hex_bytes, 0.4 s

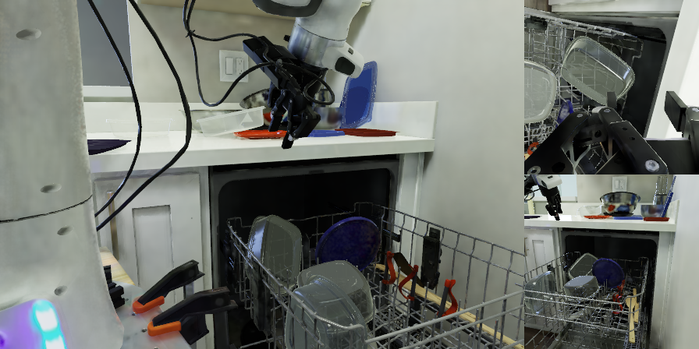R 38 57 672, -26 84 48, -46 -55 70, 50. Camera 93, 0 20 98, 100 0 0

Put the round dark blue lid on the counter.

61E6F18F390A6FE8EC6D0
